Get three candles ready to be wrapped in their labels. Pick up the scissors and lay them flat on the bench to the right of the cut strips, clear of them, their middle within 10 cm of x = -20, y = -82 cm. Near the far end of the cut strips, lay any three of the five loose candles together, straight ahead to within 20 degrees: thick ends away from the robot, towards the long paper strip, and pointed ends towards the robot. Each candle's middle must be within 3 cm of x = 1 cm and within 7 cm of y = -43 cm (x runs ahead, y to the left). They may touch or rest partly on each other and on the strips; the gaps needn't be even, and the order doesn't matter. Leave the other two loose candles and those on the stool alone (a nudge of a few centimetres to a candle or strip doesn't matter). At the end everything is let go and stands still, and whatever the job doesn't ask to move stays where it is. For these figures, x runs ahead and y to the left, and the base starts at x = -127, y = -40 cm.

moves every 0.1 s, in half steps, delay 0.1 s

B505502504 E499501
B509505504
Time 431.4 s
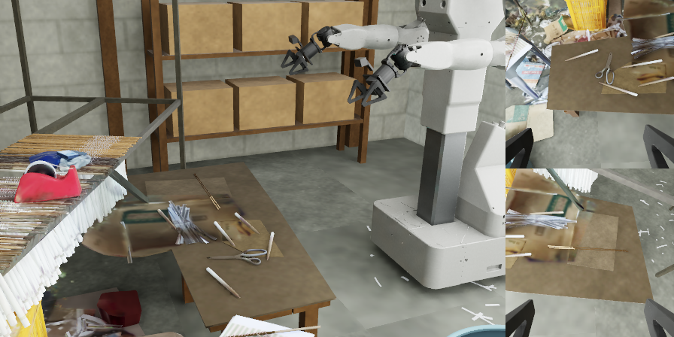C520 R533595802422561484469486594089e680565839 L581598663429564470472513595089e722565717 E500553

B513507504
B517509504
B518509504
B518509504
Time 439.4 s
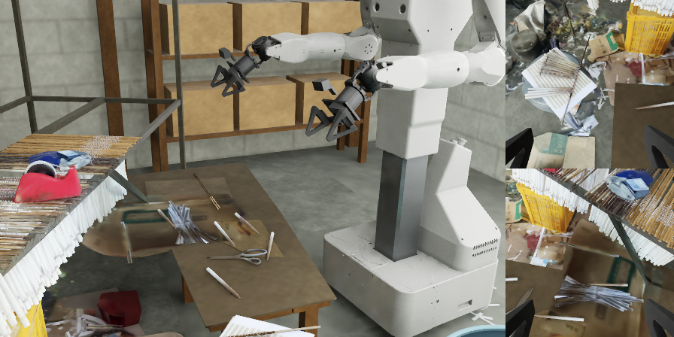C520 R467595695426561470453486587089e605565758 L538598567435564458455513588089e667565645 E500553

B518509504
B519509505
B519509505
B519509505
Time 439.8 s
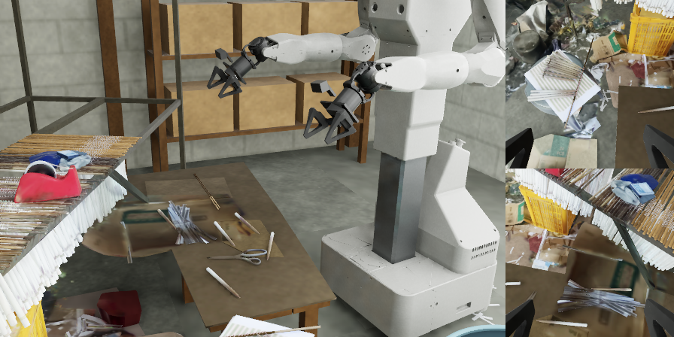C520 R465595690427561470453486587089e602565754 L537598563436564457455513588089e665565641 E500553

B518509504
B518509504
B518509504
B518510505
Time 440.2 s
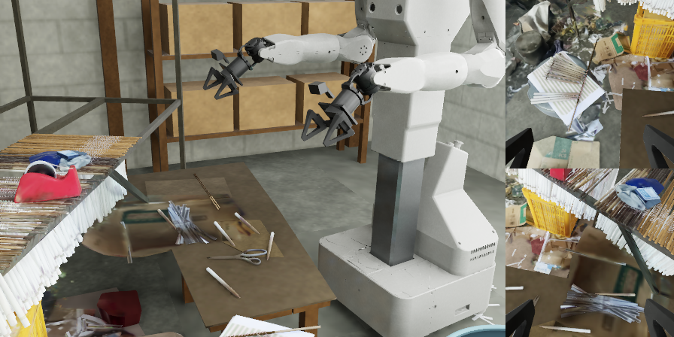C520 R461595684427561469452486586089e598565749 L535598557436564457454513588089e663565637 E500553

B519510505
B519510504
B519509504
B519509504
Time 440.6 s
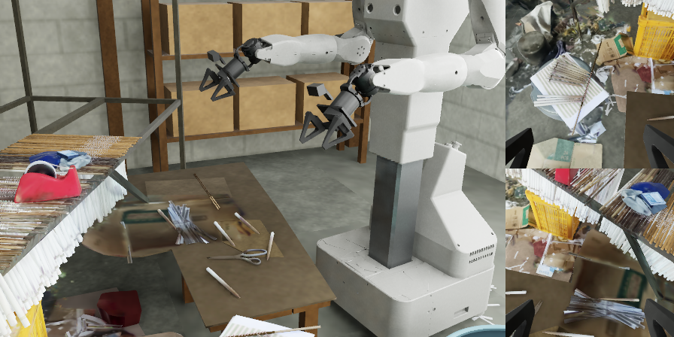C520 R459595678427561468451486586089e595565744 L533598552437564456453513587089e661565633 E500553

B518509505
B518509505
B518509504
B518509504
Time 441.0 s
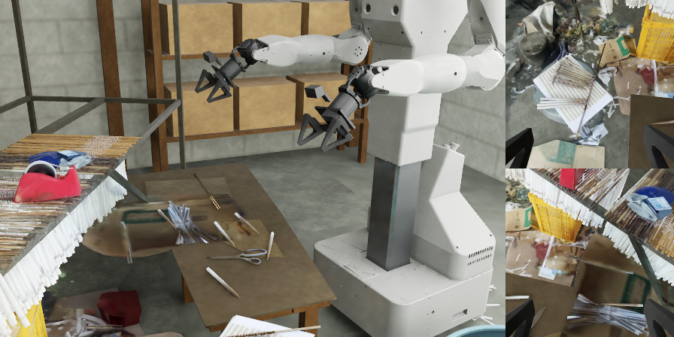C520 R456595673428561468450486586089e592565740 L532598547437564456452513587089e658565630 E500553

B518509504
B519509504
B519510505
B519510505
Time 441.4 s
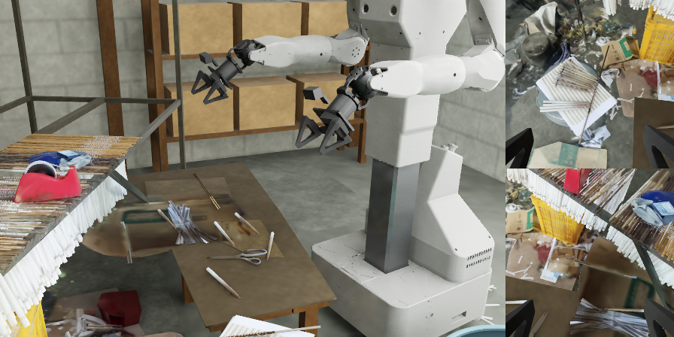C520 R454595667428561467449486585089e588565736 L531598543437564455451513586089e656565626 E500553

B519510504
B518509504
B518509504
B514507503
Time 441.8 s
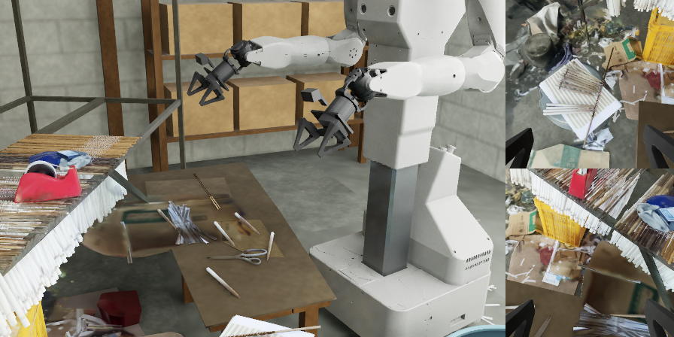C520 R451595661428561466449486585089e585565731 L529598537438564455451513586089e654565621 E500553

B509505502
B506503501
hold
hold
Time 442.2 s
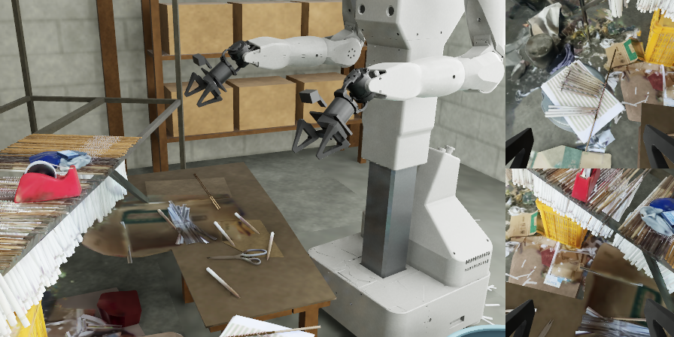C520 R450595658428561466448486585089e584565728 L528598534438564454450513586089e653565619 E500553

hold
hold
R502514497495502492486 L506514509513504506460
R506530494490502482486 L510530518526508511460
R508540491487502478492 L520546521519510507460
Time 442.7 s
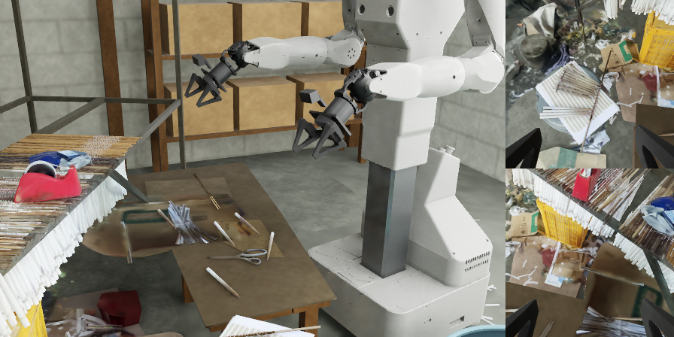C520 R451598658431564465448491585074e583565727 L527598536433564462453503588056e654565619 E500553

R506538490487504478500 L530562523508510495477
R506550487496504479500 L530562528504512493493
R509566485505504480500 L524554529503512495500
R510574483511504478500 L521546522500510496500
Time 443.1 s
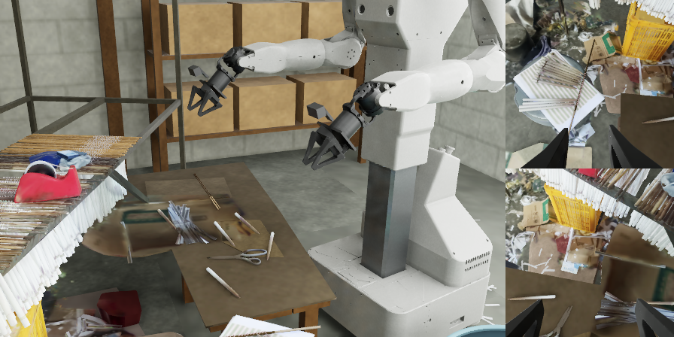C520 R452608657440572465450501587074e582565722 L531609541431566469459500591032e658564618 E500553

R513574480511504478500 L522546521501510494500
R511572478511504478500 L521548522501510494500
R510572480511504478500 L522548521500510496500
R507544485507502488500 L518532513500508496500
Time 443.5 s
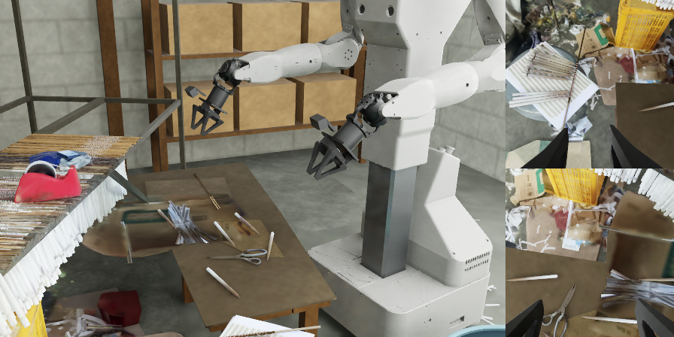C520 R454623655451583473453501588074e578565716 L534617545431568474465500594032e662564617 E500553

R507542485507502488500 L518532516500508496500
R507556485508504484500e470494477 L518536516500508496500
R511576486511504478500e459490468 L520544521500510496500
R504544486507502485500 L518536516501506494500
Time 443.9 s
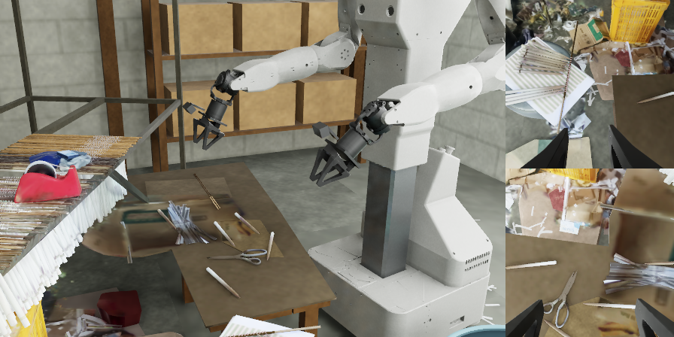C520 R457635652461589479455501589074e573564710 L537623548431569478470500596032e665563616 E500553

R502540489506502487500 L517534515500508496500
R503554488508504484500 L516536517500510496500
R508572484511504478500 L521544520500510496500
R507544485507502485500 L519532511500506496500
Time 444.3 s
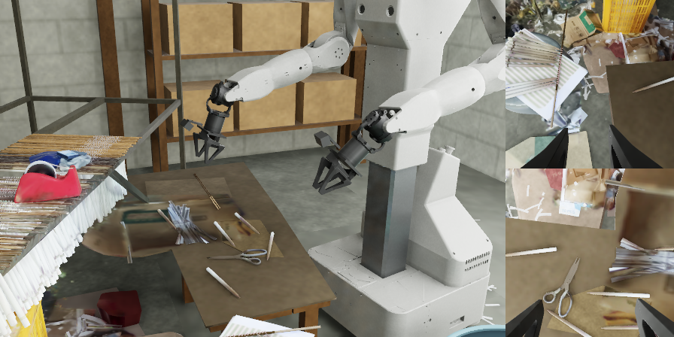C520 R458646651471594485457501590074e567562704 L539629551432571483476500597032e667563615 E500553

R503540483506502487500 L518532513500506496500
R501552487508504484500 L518538520500510496500
R511574486510504476500e428468456 L521546523500510496500
R504540482504502486500e447476475 L518532513500506496500
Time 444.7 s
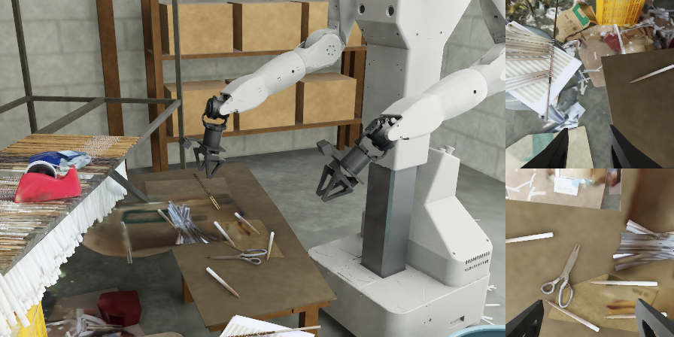C520 R461658650483598491459501591074e558558697 L541636555432572487481501598032e668562614 E500553

R493534484505500489500 L519530511500506496500
R491550492508502486500 L517536518500510496500
R506576499512504477500 L520544521500512496500
R496542491507502485500e379404421 L516532512500506496500
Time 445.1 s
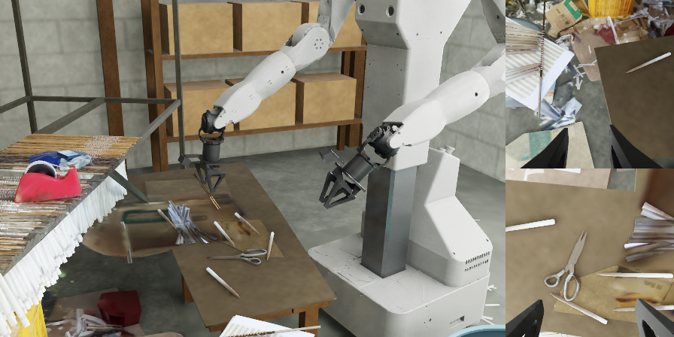C520 R463669648492600496460501592074e545550689 L544643559433574491487500599032e670562613 E500553

R498542485506502483500e384414422 L517536515500508496500
R502540485504500486500e409452437 L522550525500514493500
R506536475505500484500e435488453 L519546519500510496500
R517544468501498487500e470526472 L525556520499510494500
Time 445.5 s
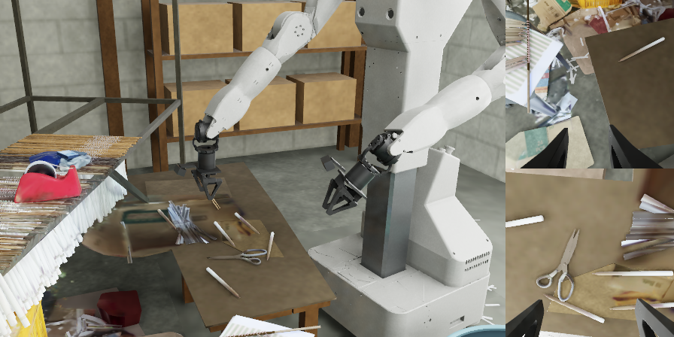C520 R461673649499600500461500592074e531543681 L547649563435576495493500600032e672566611 E500553

R509536470501498491500 L516542517499506497500
R513552489501498494500 L520552517500510496500
R508540498503500495500 L514538516499508497500
R506554494 L519548519499510494500
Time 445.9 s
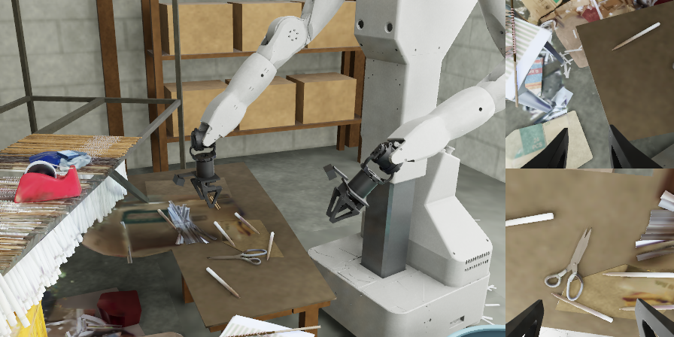C520 R462679644503600500460501592074e528547677 L549656566436577499498500600032e676573610 E500553

R509566494498500503500 L524556526499512494500
R507558493498500499500e507562500 L518546520500510496500
R504538493 L514532508
R509552494 L515540514499506497500
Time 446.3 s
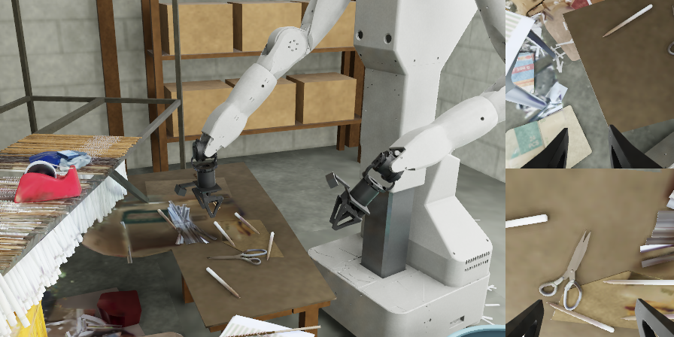C520 R463688645504600501460501592074e528555677 L553662570439579502504500600032e679580608 E500553

R508564491497500505500 L519556526500512496500
R504554490499500502500e507558497 L519546519500510496500
R507538493 L515532509
R510552492 L517538515499508497500
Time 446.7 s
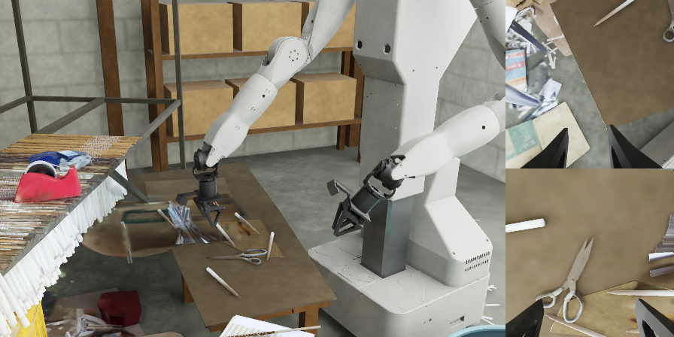C520 R464696643503600500460501592074e529563677 L555669573440580506509500600032e682586607 E500553

R507564493497500505500 L522554525499512494500
R502554492500500500500e504558498 L518546516498510496500
R504536493 L514532511
R508548495 L516540517499508497500
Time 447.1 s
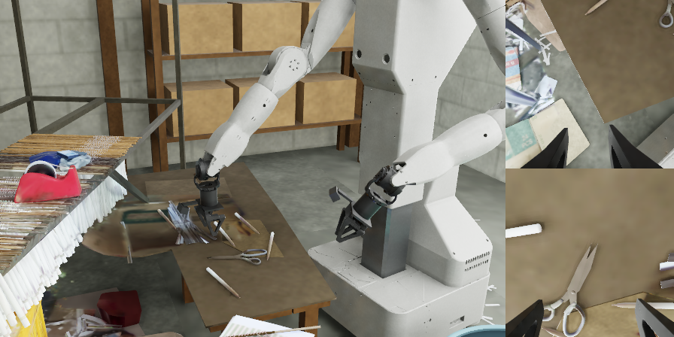C520 R464702643502600499461502592074e529570677 L557674576442581508514501599032e684591606 E500553

R503556495497500505500 L523558528499514494500
R500548496499500502500 L521548520499510494500
R478528486495500511500 L521552523499510494500
R452512475489500526500 L525562527499512494500
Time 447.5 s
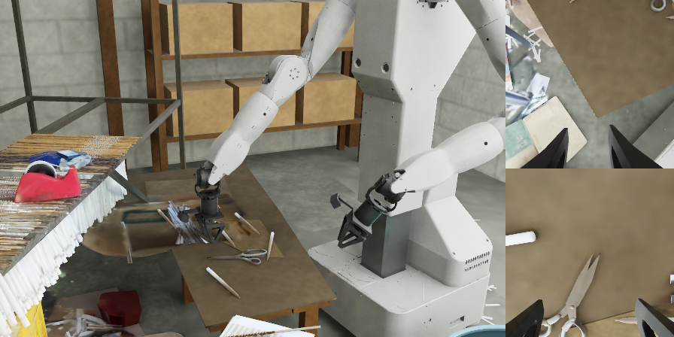C520 R463709642499600498461502592074e530577677 L560681580444582511520501598032e687596604 E500553

R489504484489506529500e616614567 L527570533499516494500
R538500495490512524500 L530572532500516493500
R592510507491520523500e703644594 L525562525497514493500
R623512514492528525500e725636591 L519556519497514493500
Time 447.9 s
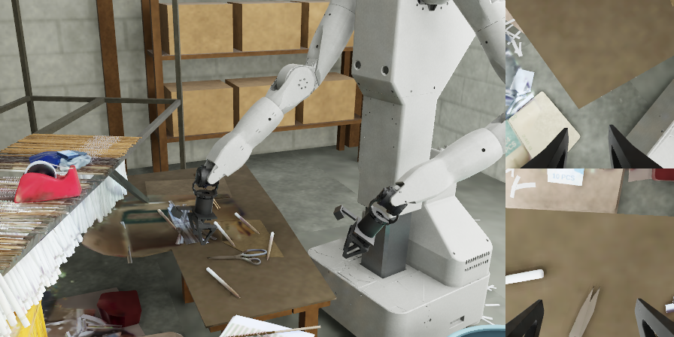C520 R454708639483598492464501593074e539586680 L565694588449584516530500595032e686598604 E500553

R646510510490536527500e740620584 L519552519497512493500
R659502504488542530500e747602572 L517550518498512496500
R638494498489536526500e708580562 L509530508498506499500
R637494502490538520500e690562551 L502512501
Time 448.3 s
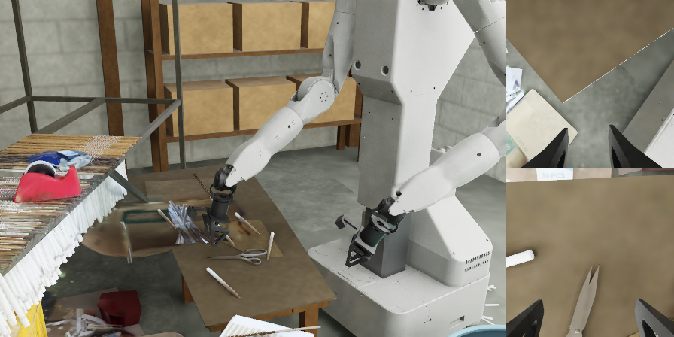C520 R465711641474596494473499596074e558597688 L569704592453586519538500592032e684598603 E500553

R632496506493538515500e667548541 L498502499
R622502512495534509500e640534532
R594506508497524505500e595524528
R569512502497516501500e558514519
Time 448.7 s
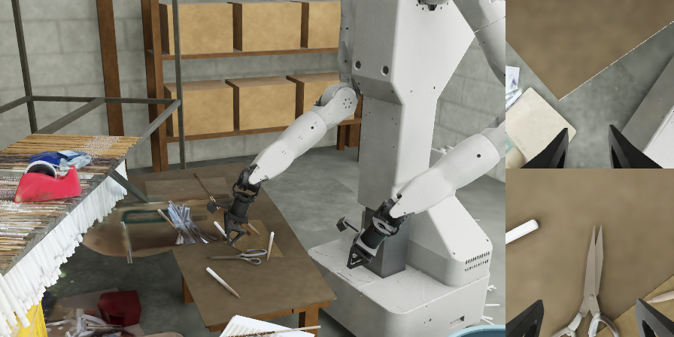C520 R483710642465594497493501600074e578604693 L570705592454587519539500592032e684598603 E500553

R540512503498508499500
R515504502500508500500
R510500499501506503500
R513504498499506502500e501508517
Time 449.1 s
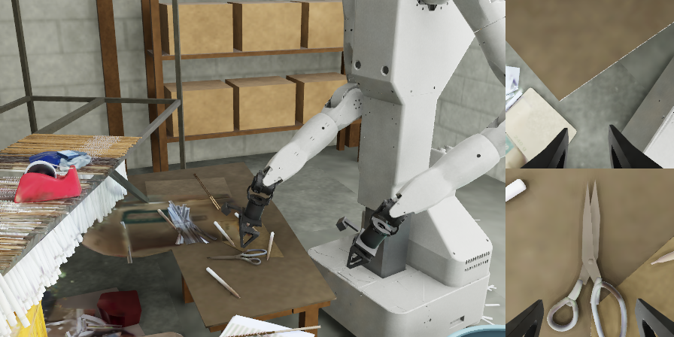C520 R489712644465594499498500600074e585605696 L570705592454587519539500592032e684598603 E500553

R515510495e494508525
R508516502
R499520521
R499518516
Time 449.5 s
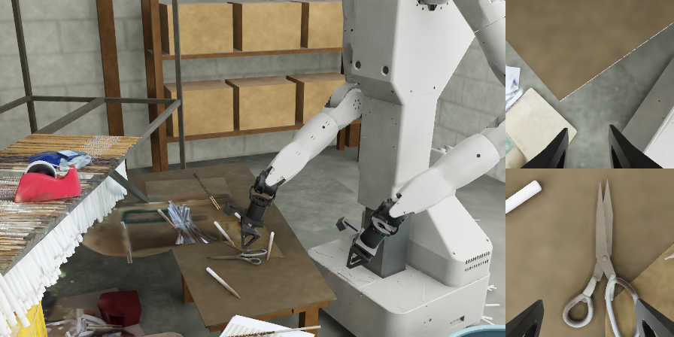C520 R491713641465594498499502600074e585605697 L570705592454587519539500592032e684598603 E500553

R501510506
Re491506511
Re493506512
R494502506
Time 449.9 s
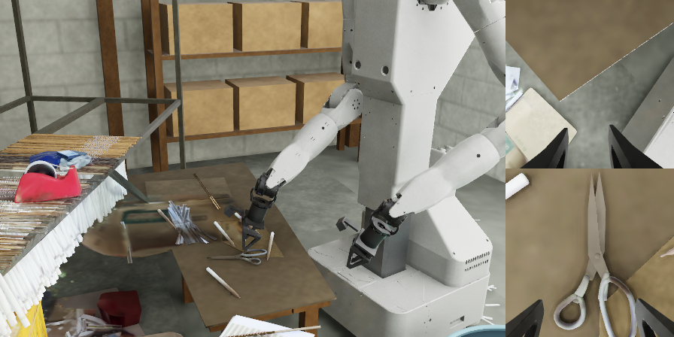C520 R492714641465594497499502600074e584606698 L570705592454587519539500592032e684598603 E500553

R496502507
hold
R502502497
hold
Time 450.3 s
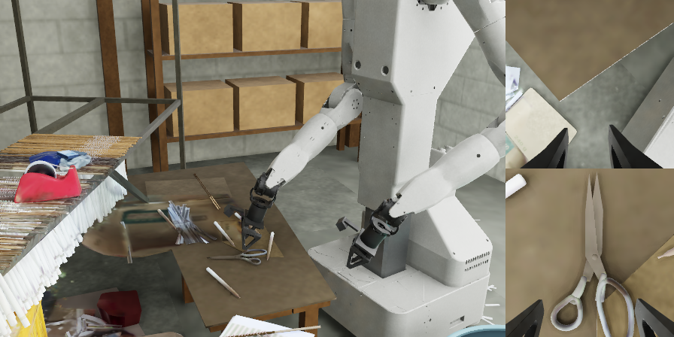C520 R491714642465594498500502600074e584606699 L570705592454587519539500592032e684598603 E500553

hold
hold
hold
R489522503501498498468
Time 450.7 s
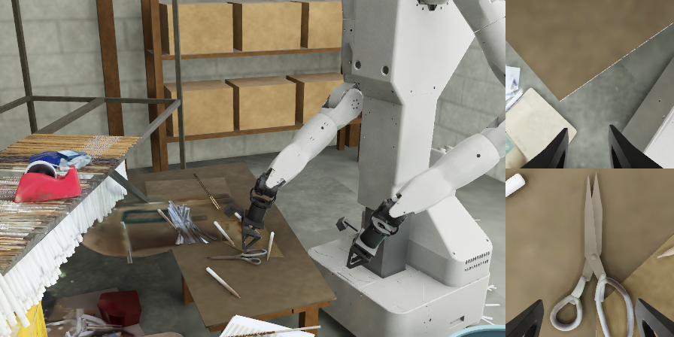C520 R491714642465594498500502600074e582606699 L570705592454587519539500592032e684598603 E500553

R478538505501496498467
R478530505500496500479
R472520504
R478522498
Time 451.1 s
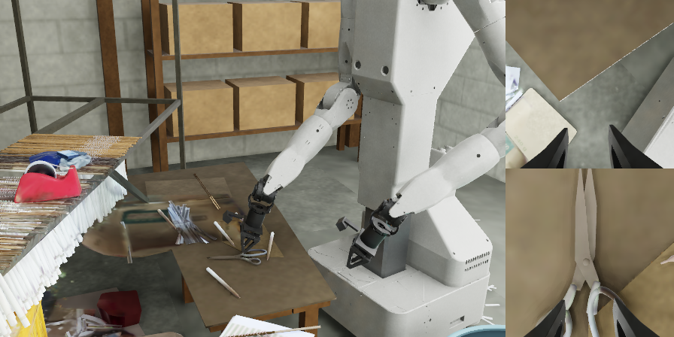C520 R489720644465594498498501600040e577605698 L570705592454587519539500592032e684598603 E500553

R484526495e455494493
R488516497e467496501
R485514505
R484514507
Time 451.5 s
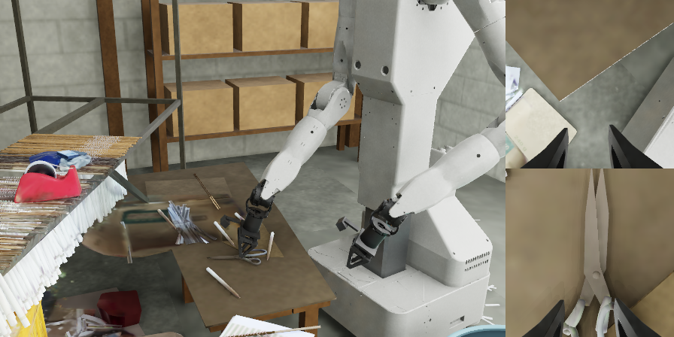C520 R487724643465594498497501600040e571604696 L570705592454587519539500592032e684598603 E500553

R490516501
R492514498
R491512495
R493512496
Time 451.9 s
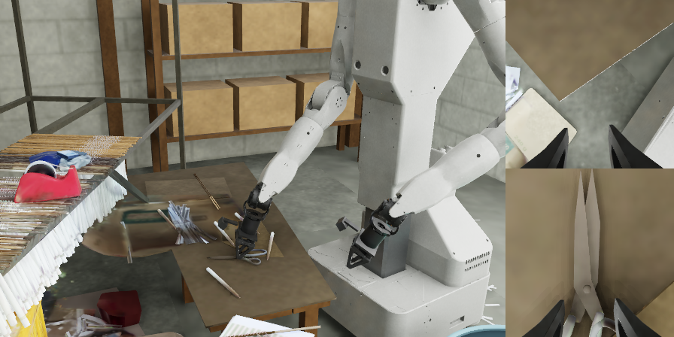C520 R486726644466594498498501600040e568603695 L570705592454587519539500592032e684598603 E500553

R494508494500498500460
R497504493500498500460
R500502496500500500473
R502502497500500500474
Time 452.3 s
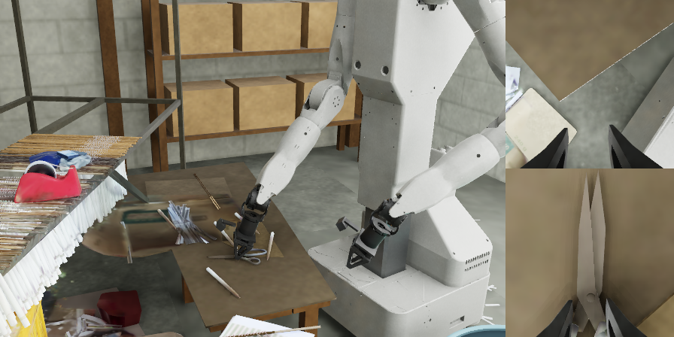C520 R484727644466594498498501600027e566602693 L570705592454587519539500592032e684598603 E500553

R502502497500500500474
R500502496
hold
Re496504507
Re496504507
hold
R497502505
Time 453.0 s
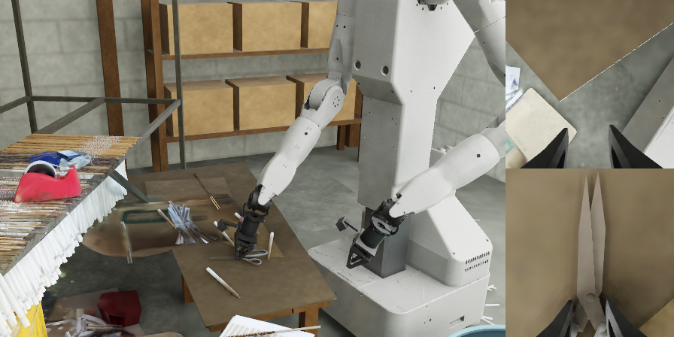C520 R485727643465594498497501600027e566602693 L570705592454587519539500592032e684598603 E500553

hold
hold
hold
hold
hold
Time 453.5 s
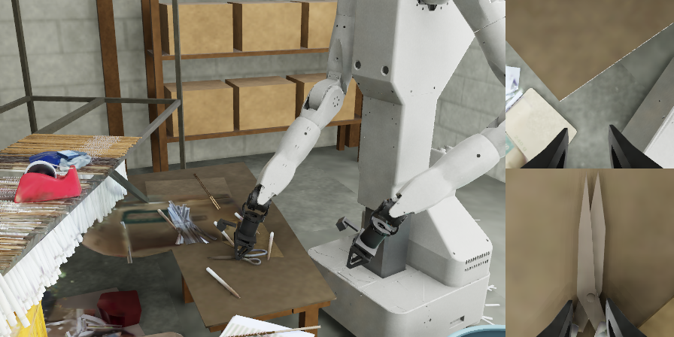C520 R485727643465594498497501600027e566602694 L570705592454587519539500592032e684598603 E500553

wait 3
R500492500
R496480500
R488460512
R488450523
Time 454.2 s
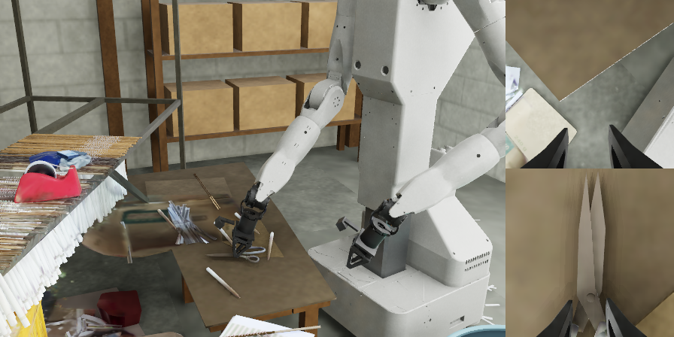C520 R482722643465594498497501600027e567603697 L570705592454587519539500592032e684598603 E500553

R486460550
R481472568
R477478572
R471482574
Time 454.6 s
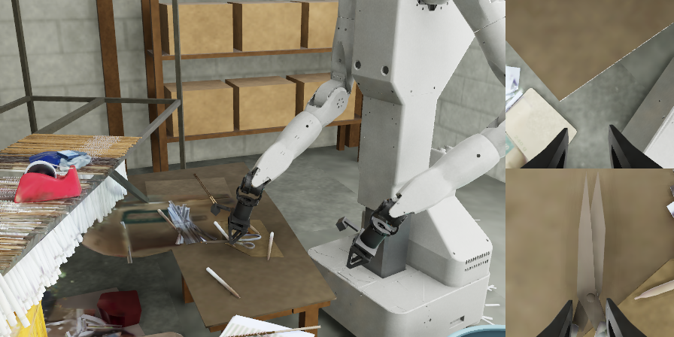C520 R479715651465594498497501600027e571605706 L570705592454587519539500592032e684598603 E500553

R470484568
R470486568
R480492544
R478494543500498500490
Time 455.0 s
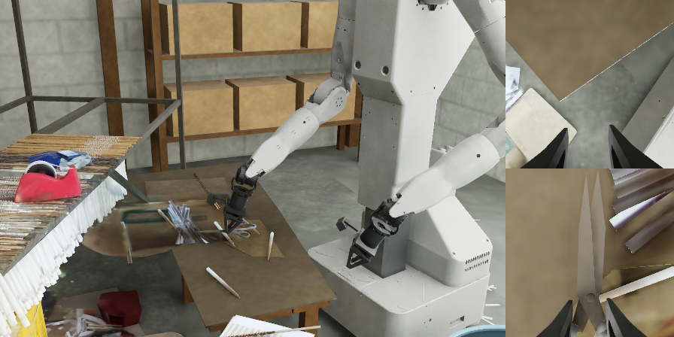C520 R474712667465594500498499600027e571606717 L570705592454587519539500592032e684598603 E500553

R475494553
R471490559
R477494549
R479498553
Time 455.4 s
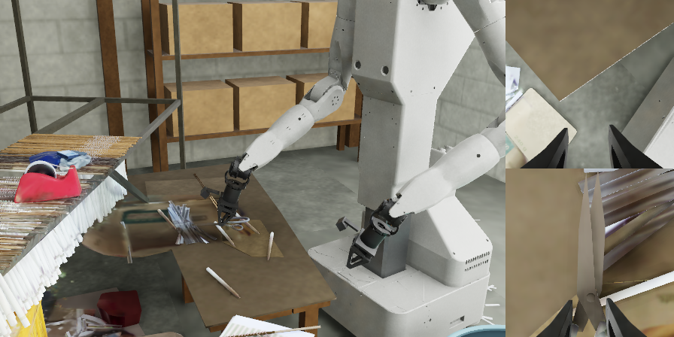C520 R467709676465594499497500600027e569606723 L570705592454587519539500592032e684598603 E500553

R479500557
R473498563
R478498547
R472498553
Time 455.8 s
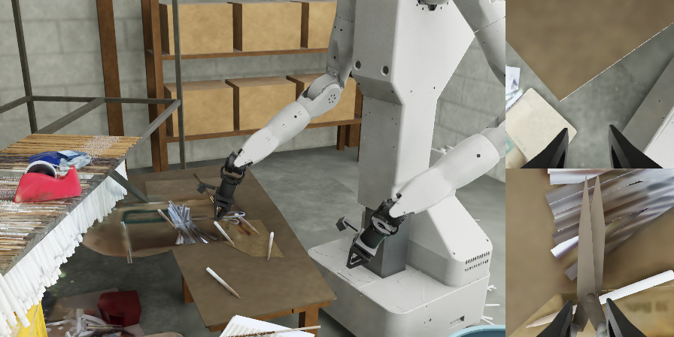C520 R464709684465594498496500600027e567605728 L570705592454587519539500592032e684598603 E500553

R475500555497498501490
R473500563
R480500551
R477502556
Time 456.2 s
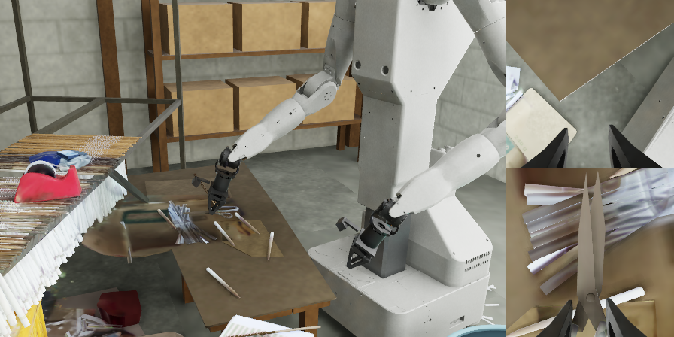C520 R458707696464593497495501600027e564604734 L570705592454587519539500592032e684598603 E500553

R475504555
R470504564
R480502549
R476500551
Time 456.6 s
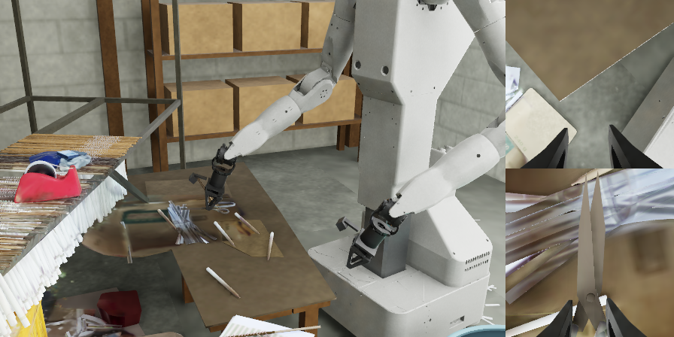C520 R455709707465594498495500600027e561602739 L570705592454587519539500592032e684598603 E500553

R474504554
R466502563
R472498549
R473498552
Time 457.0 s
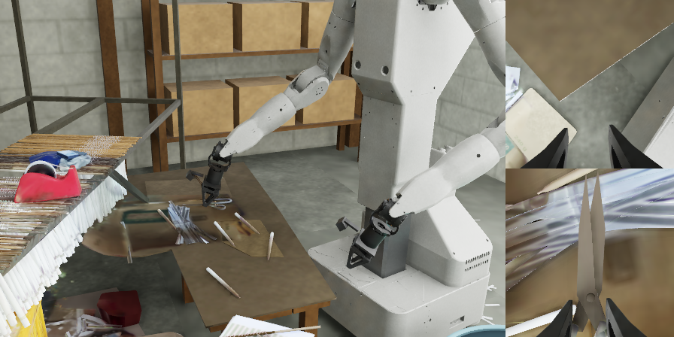C520 R451709718466594498495500600027e557600743 L570705592454587519539500592032e684598603 E500553

R472504553500498500490
R464504562
R471498548
R469498551
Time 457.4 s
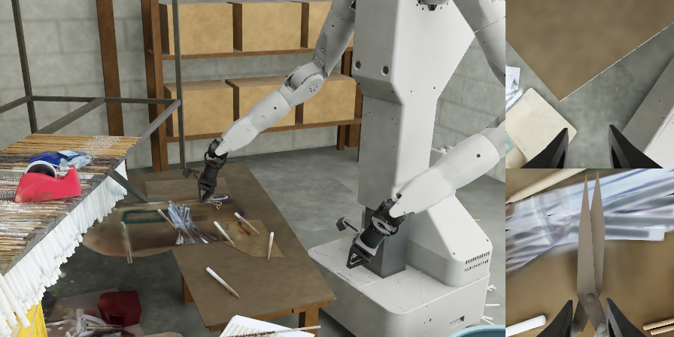C520 R446710728466594498495501600027e551597746 L570705592454587519539500592032e684598603 E500553

R470504552
R462504561
R472500546
R470498549
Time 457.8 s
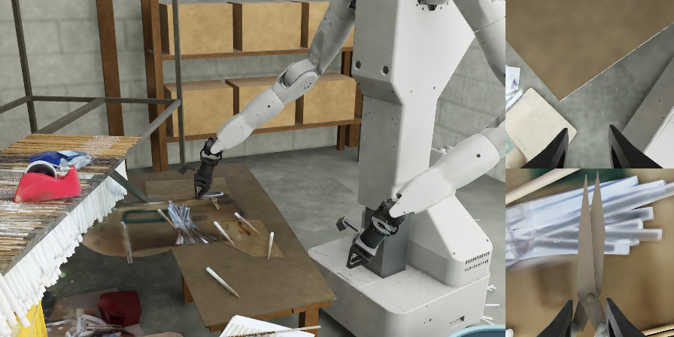C520 R441711738466594498495501600027e545594747 L570705592454587519539500592032e684598603 E500553

R467504550
R462506561
R471500543
R466496545
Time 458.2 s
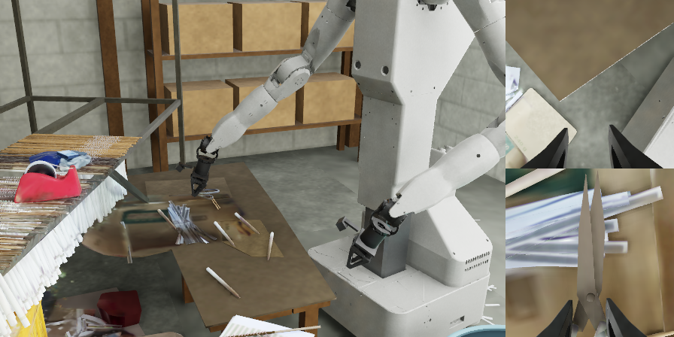C520 R437712746466594497494501600027e538591745 L570705592454587519539500592032e684598603 E500553

R471504532
R477506530
R478498510499498502490
R473500517
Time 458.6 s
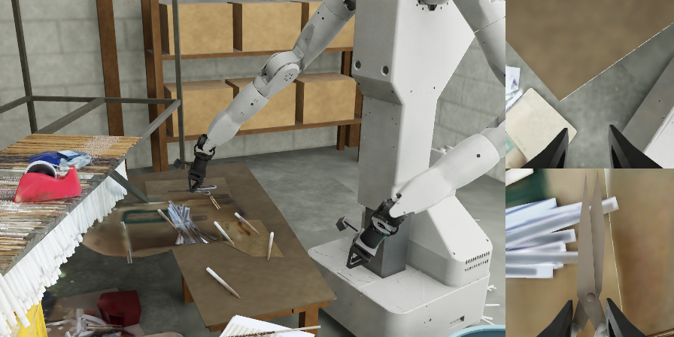C520 R433712758466594499494499600027e527586739 L570705592454587519539500592032e684599603 E500553

R467508534
R468516556498500503490 L500506500
R478518555502502501490 L512516496
R488520542 L513516501
